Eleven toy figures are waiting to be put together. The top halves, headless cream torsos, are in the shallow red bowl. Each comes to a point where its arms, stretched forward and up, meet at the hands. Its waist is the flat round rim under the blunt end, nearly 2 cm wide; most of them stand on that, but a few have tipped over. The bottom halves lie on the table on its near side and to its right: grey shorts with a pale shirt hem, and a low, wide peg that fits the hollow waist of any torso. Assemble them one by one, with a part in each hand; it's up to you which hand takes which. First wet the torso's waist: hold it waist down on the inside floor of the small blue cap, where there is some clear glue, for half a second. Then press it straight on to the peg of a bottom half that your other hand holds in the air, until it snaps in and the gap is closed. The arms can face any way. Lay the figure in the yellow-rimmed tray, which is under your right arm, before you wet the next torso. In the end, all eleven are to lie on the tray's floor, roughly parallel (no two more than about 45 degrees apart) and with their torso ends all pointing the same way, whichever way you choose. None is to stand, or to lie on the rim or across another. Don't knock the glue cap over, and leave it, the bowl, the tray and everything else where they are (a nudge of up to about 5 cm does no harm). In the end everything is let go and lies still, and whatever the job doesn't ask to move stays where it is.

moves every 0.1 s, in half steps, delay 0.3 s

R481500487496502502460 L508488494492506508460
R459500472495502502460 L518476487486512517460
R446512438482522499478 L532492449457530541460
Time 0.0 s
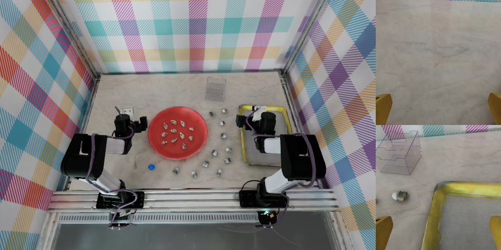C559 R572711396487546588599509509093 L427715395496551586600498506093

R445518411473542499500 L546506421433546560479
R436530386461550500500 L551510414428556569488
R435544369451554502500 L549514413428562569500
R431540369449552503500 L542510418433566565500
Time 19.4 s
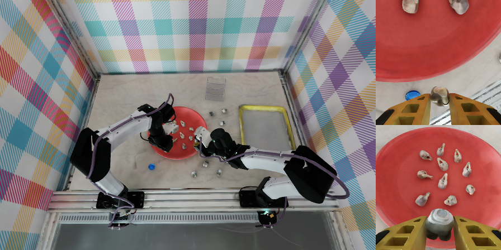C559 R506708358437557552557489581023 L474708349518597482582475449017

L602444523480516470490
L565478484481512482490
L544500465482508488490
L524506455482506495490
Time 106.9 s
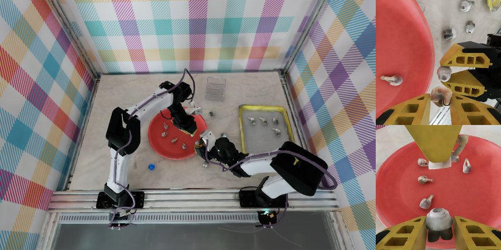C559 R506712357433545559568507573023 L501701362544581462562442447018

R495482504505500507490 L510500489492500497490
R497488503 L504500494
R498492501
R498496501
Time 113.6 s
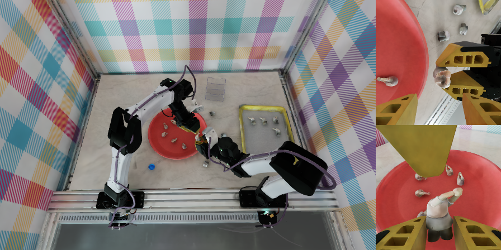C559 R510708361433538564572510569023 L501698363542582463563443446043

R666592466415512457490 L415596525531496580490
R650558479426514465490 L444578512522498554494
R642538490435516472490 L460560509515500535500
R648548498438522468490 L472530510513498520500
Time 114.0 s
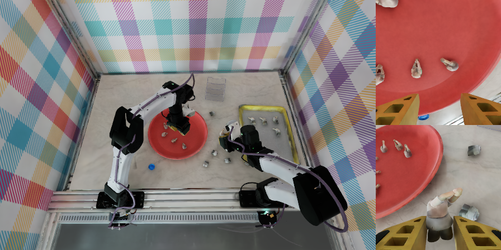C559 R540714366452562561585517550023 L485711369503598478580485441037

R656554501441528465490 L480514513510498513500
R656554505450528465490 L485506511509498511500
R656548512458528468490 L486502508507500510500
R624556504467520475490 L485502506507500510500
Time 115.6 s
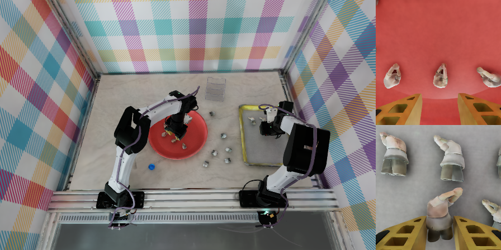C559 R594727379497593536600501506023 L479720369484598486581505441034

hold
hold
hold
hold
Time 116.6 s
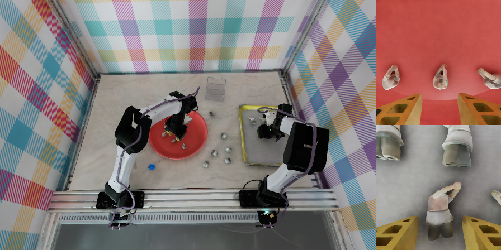C559 R594730377496595532600501508041 L479721369483597485581505441034

L499516503498506501500
L499510503500506500500
L502506504500506500500
L502506504
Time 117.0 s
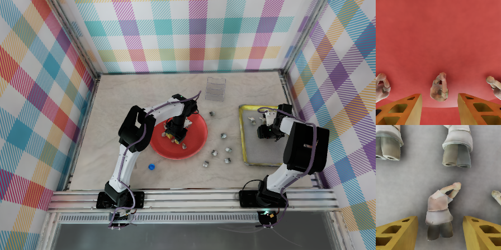C559 R594730377496595533600501508042 L478727367479596480579505439034

L502504504
L502502505
L502500505
L502500505
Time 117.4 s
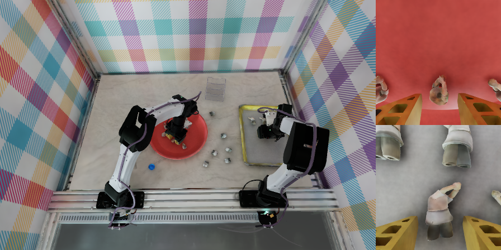C559 R594730377496595533600501508042 L478728367479596480579505439034

L502500505
L502500505
L502498505
L502498504
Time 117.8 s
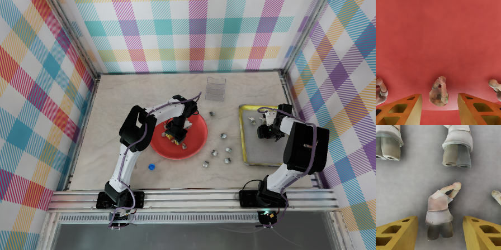C559 R594730377496595533600501508042 L478728367478595480578504437034

L502498504
L502498504
L502498504
L502498504
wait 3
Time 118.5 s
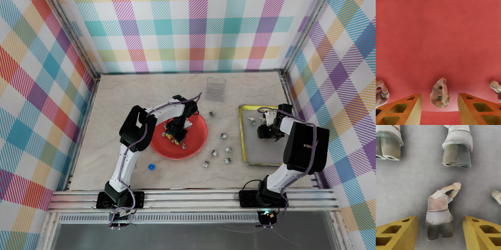C559 R594730377496595532600501508042 L478728368478596481577505436034

hold
R500474500 L500500500500500500466
R500448500 L500500500500500500466
R462428478495480502500 L500500500500500500484
R423408460493460505500 L500500500500500500484
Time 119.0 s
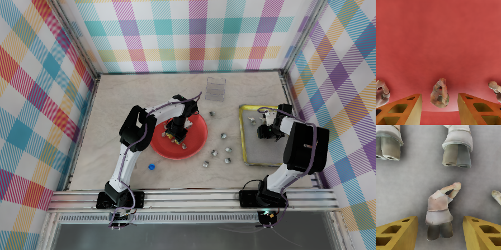C559 R594730377496595532600501508042 L478728368478596481577505436025

R380414451500428509506 L500500500500500500484
R344436444503400516506
R340462440505394522500 L504474505507500495490
R348476434506398524500 L509446511513500490490
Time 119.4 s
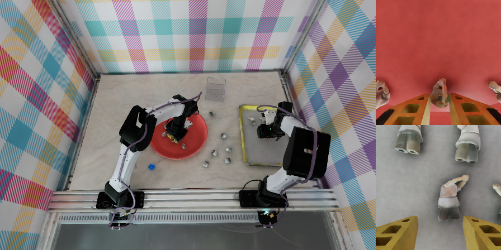C559 R589723374494595530598501518043 L478728368478596481577505436017

R356484426506408524500 L482408479527494482490
R359486424509414525500 L456370445541488473490
R367490436514426522500 L438366425572476451490
R378496451520436522500 L444388433600466429490
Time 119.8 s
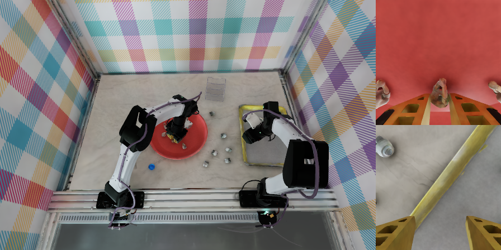C559 R570719369477594526581504558047 L478728368478596481577505436017

R417508465514458518500 L442450429601462422490
R449516479509476516500 L445490435594464421490
R473504492507488512500 L463538451572474435490
R479496498505492511500 L476566465553482448490
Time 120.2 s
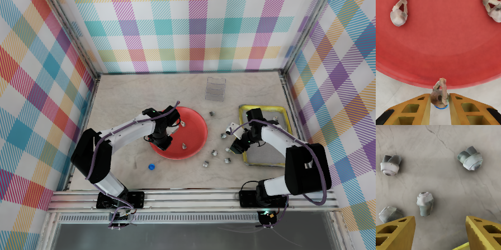C559 R549722357461591514549507587047 L464711351499599511583507445017

R480490500504494509500 L493566488530486469490
R481490497502494510500 L497558499516488482490
R482492495500494509500 L512518517513490485490
R484492494500496509500 L519500522512492484490
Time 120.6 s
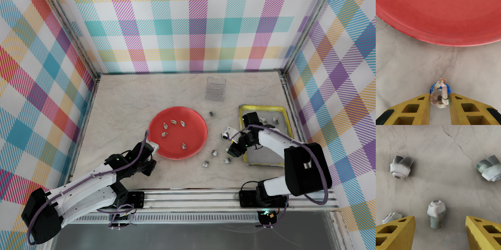C559 R546724356458590515543505590047 L453721336520589541589501453017

R487492495499496507500 L518490521513494485490
R489494496500498504500 L516492517511496486490
R492496497 L513492514510496487490
R497496497 L513494514510496489490
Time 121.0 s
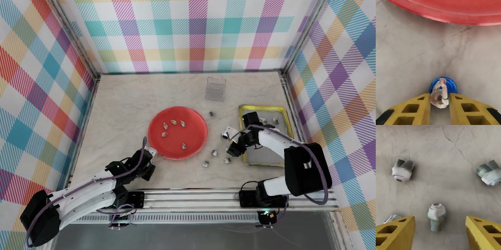C559 R545723356456589515542506590047 L452727335521588543590501456017

L509494511509496490490
L509494509506496493490
L505492507504498494490
L504494505
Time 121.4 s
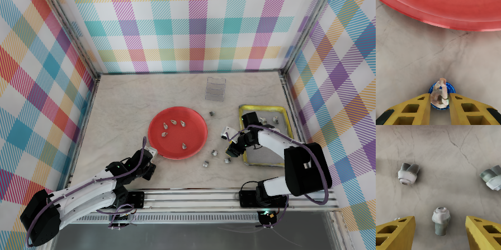C559 R544723356455588514541507591047 L452727336522587545590499457017

L501496502
hold
hold
hold
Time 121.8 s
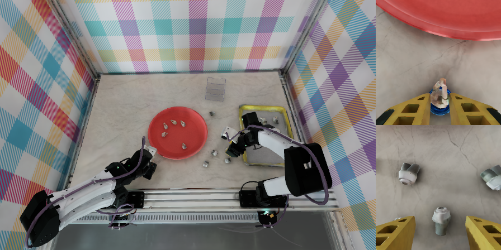C559 R544723356455588514541507591047 L453726337524585547591498458017

hold
R502512499492496492500 L503500497
R504522500485492485500 L505500496498502496490
R505534498481490482500 L503502497
R509538500480490480500 L503502497497502499490
R512532497484492483500 L502506495
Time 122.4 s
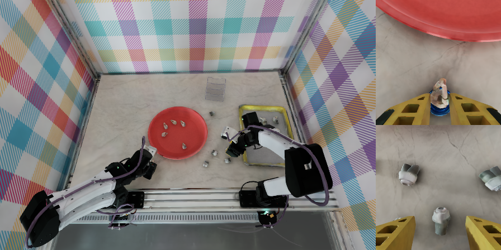C559 R544723356455588514541507591047 L453726337524585547591497458017

R512526497487492486500 L501508493495502502490
R509518500491494491500 L502508495
R507514501494494492500 L501508493
R508510503495494493500 L499510494495502502490
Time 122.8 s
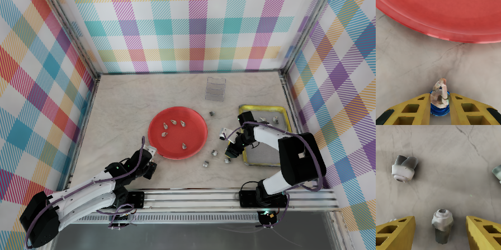C559 R544728355460591505539512591047 L454725337525584548591497458017

R506508504497494493500 L499510494495500502490
R506506504497494493500 L497512493493502503490
R506506504497496493500 L497514493493502503490
R506506504497496493500 L496516491492502506490
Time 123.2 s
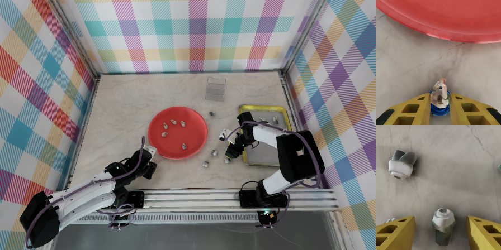C559 R544729354460592503539514591047 L453726337525584548591497458017

R505504502498496495500 L497520488490502507490
R504504498 L494520487490502507490
R503502497 L495518489490502507490
L499514492493502503490
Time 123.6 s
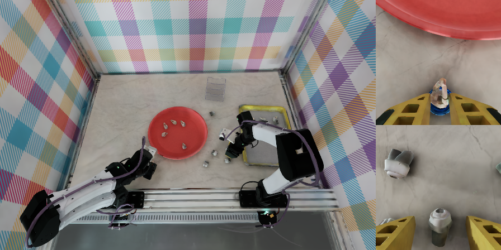C559 R545730355462592502538513591047 L453727336524585546591498458017

L499512492493502503490
L501508493
L502506495
L502506495
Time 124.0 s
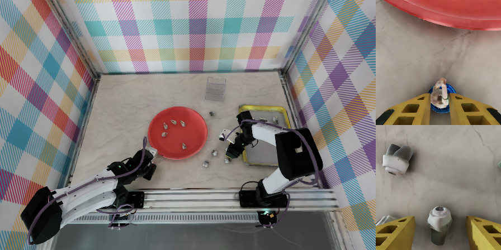C559 R545730355463593501537514592047 L452728336521587544591499458017

L502506495
L502504495
L503502497
L501502497
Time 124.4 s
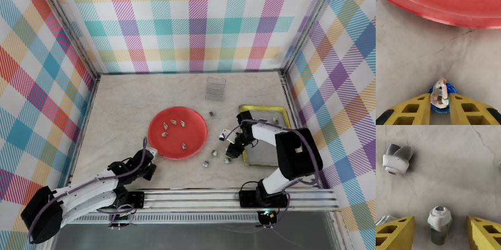C559 R546730355463593501537514592047 L452729335521588543591500458017

L501502497
L500502496
L500502496
L500502496
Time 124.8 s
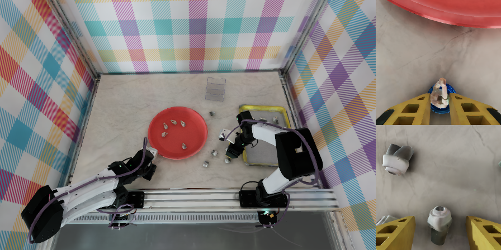C559 R546730355463593501537514592047 L452729335521588543591500458017

L500502496
L500502496
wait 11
R498500501500500500460
R498500501500500500460
R499500503500500500472
R501500502500500500479
R501500502500500500479
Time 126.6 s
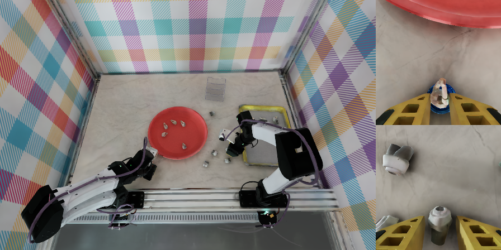C559 R545730355463593501537514592024 L452729335521588543591499457017

R500500500500500500479
L503488507506500493490
L508474514512500488490
L510460513512500488490
L506448513512500493490
R497474508510500502490 L518430525508500492490
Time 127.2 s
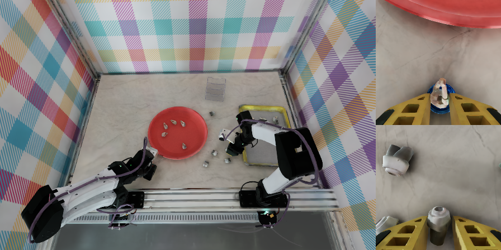C559 R545730355463593501537514592021 L453729335522588543590498457017

R493446514520500506490 L531414536506502489490
R463414510525512517490 L571412543492512477490
R434390503527522527490 L600426539477524468490
R395404505533540551490 L617432547472528462490
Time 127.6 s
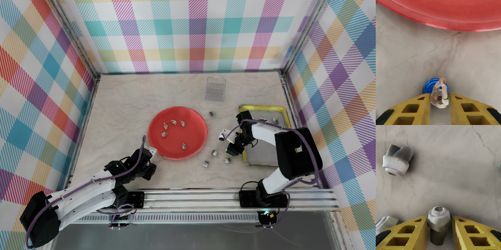C559 R545730355463593501537513592021 L454723335526587541590494456017

R376428511535556570490 L622426558477526453490
R372416537559558590490 L623416570484524450490
R369374575587558602490 L625410580490522448490
R385384575581552589490 L623412585493520450490
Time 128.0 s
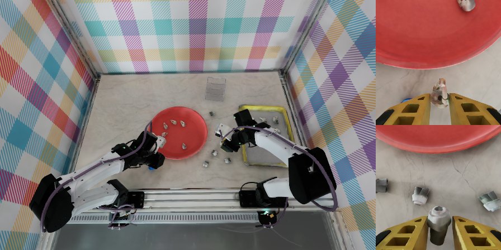C559 R534716355452585520543503590021 L467715340538590522585476454017

R394406556567544577490 L617416586497518453490
R411444526546532560490 L609422583501514458490
R435472511528524542490 L602430577505508463490
R468456523522522536490 L588450560510506469490
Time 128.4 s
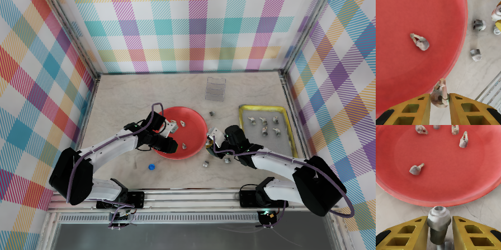C559 R517712356435561545556499583021 L484706349556583504574452454017

R487438534523520532490 L579464546515504474490
R500444530519518524490 L560482528513502481490
R505460522514514518490 L549490516514502487490
R507470516511512515490 L534484518515500489490
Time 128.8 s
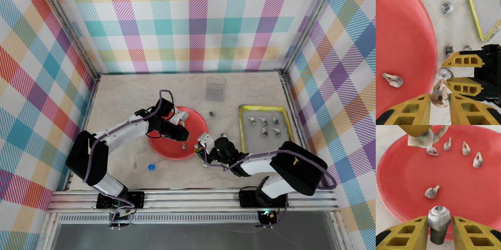C559 R506714354430549552560500580021 L497701358567574498565440454017

R508474514510512513490 L524482520515498489490
R507476510509508511490 L519484522516498491490
R502478510508506508490 L518484521516498491490
R499480507505502507490 L517486519514500492490
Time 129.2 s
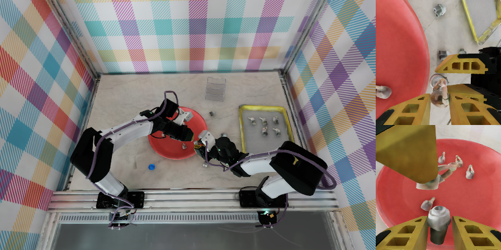C559 R505711357430543557563500578021 L501701357569572496563438453017

R497486503504500505490 L517486519514500492490
R498490501 L514488516512500493490
R497492499 L510490513511498495490
L506496508507498497490
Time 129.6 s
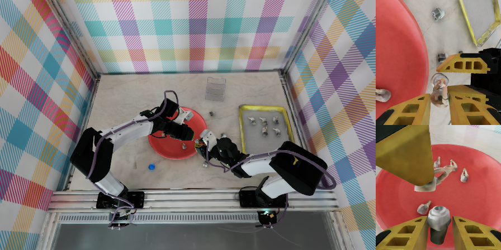C559 R506710358431540560566500576021 L502701358570571498562438452017

L502498505
L498498505
L497498503
L497498503
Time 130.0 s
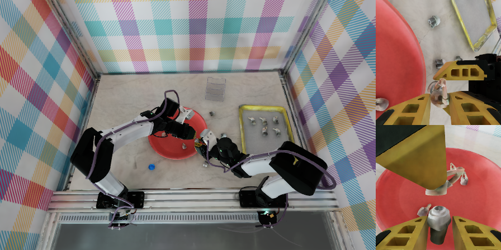C559 R506709358430538561566500576021 L504700360572569500560437450017

hold
R501504497
R501504497
R501504497
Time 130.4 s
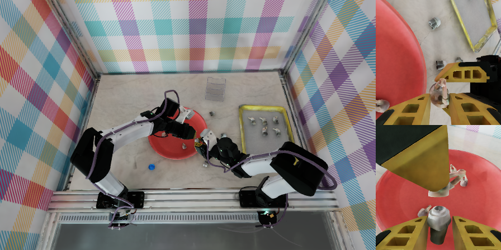C559 R506708358430538561566500576021 L504700360572569501560438450017

R501506497
R501506497
R501506497
R501506497
R502506499
R500504500
hold
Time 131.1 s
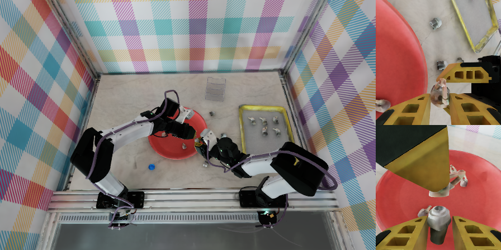C559 R506708358430538561566500576021 L504700360572569502561438450017

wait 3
R498498501 L499498498
R497496503501500502490 L501498497499502498490
R493490505
R491482509504500505490
R488478512505500507490
R482470514506500508490
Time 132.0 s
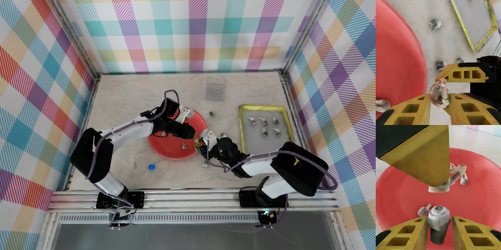C559 R506708358430539560566500576021 L504699360572569502560438449017

R478462519509500509490
R475452522509500511490
R466426528517500519490 L500510489496502502490
R462404532523500527490 L497518484493504503490
R467402530524500529490 L496522480489504505490
R469398529527502532490 L496526476488504507490
R471400528526502530490 L496526476490504507490
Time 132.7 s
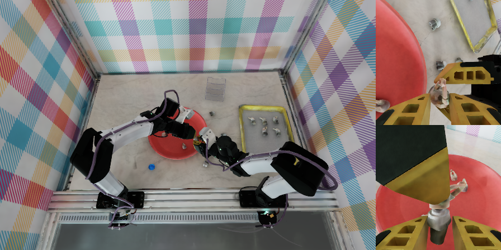C559 R504705359429536561565500576021 L504699360572569502560438449017

R471400528526502530490 L497526477490504507490
R482448514514500516490 L497514488495502502490
R497496503501500502490 L500500500500500500490
R498498501
R501498502
R499498503
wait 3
L501502497500500500528
L501502497500500500528
L500502500500500500522
hold
hold
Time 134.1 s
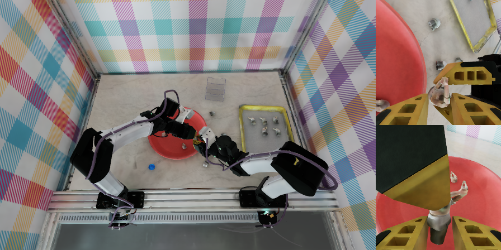C559 R504705360429535561565500576021 L504699360573569502560438449032

hold
hold
hold
R515520494497502497490 L491484509498500501500
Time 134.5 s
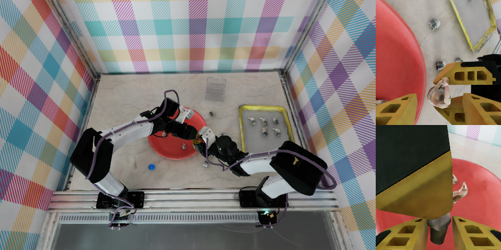C559 R504704360429534561565500576021 L504699360573569502560438449044

R529538487496502495490 L481464517496498502500
R571546497481504491490 L466478528477482517500
R605536515467508489490 L457494541459468531500
R650552503434516470490 L451532557444440547500
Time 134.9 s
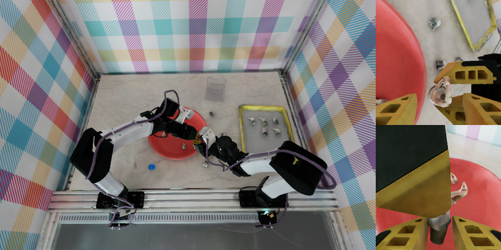C559 R505706359429534561565500576021 L503699360572569501560438450044

R679586469402518452490 L441578565431416561500
R671582466394518448490 L439594560431406568489
R669564476395522450490 L442580556441406565489
R674538497405530454490 L446562555452406560494
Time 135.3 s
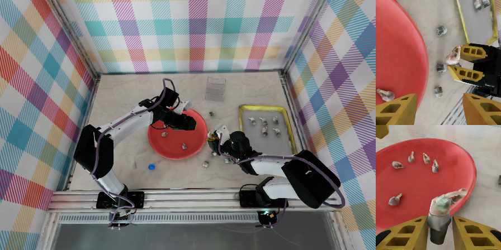C559 R524711365440548564575506566021 L501695367566576501572438469044

R669526511416534458490 L447556554459406560500
R660534510429534459490 L448560551465406559500
R660536515443536455490 L448566549468406560500
R626546503455528463490 L451566548474410555500
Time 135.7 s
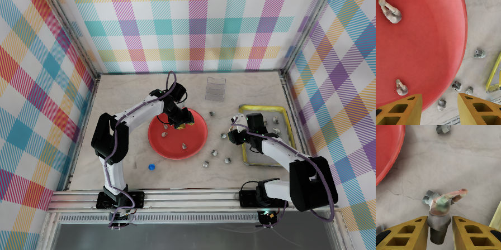C559 R552716373465579550589512544021 L497704377544590502588457518033

R591554497466518473490 L458564549481416552500
R547554482476508485490 L467560543486430543500
R522546481483502490490 L474558536490442537500
R510522489490498493490 L472558517491460530500
